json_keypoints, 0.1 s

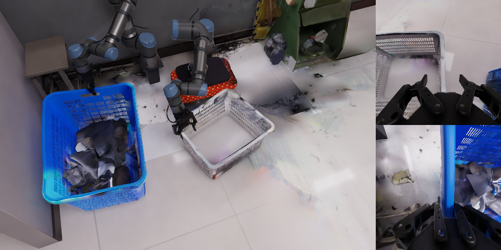R 314 -672 356, 18 4 -98, 97 -19 17, 26. L 799 -214 303, 50 16 -85, 25 -97 -3, 87. Camera 1612 -508 1650, -54 19 -82, 35 94 -1
{"right": {"points": [293.3, -676.2, 473.6, 292.0, -667.1, 351.7, 336.9, -676.2, 359.4]}, "left": {"points": [739.0, -232.9, 405.1, 812.6, -265.6, 301.3, 785.6, -162.2, 304.6]}}

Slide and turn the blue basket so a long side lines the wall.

{"right": {"points": [294.7, -678.8, 477.0, 307.2, -673.0, 357.4, 326.5, -676.9, 360.9]}, "left": {"points": [739.1, -233.0, 405.1, 812.6, -265.9, 301.3, 785.5, -162.1, 304.6]}}
